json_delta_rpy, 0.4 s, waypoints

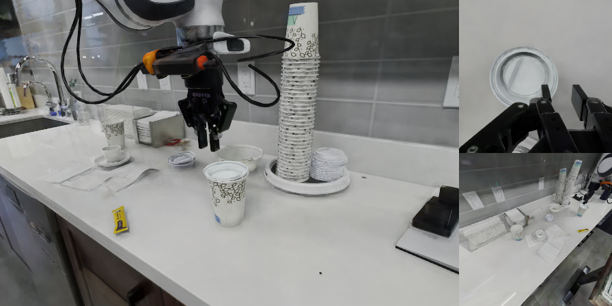R 526 -219 171, 0 0 -100, 1 100 0, 29. Camera 134 -579 341, 74 58 -34, 60 -80 -5

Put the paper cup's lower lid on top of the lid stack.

{"arm": {"position": {"x": 0.2, "y": -0.3, "z": -47.4}, "rotation": {"roll": 0.1, "pitch": 0.1, "yaw": -0.2}}}
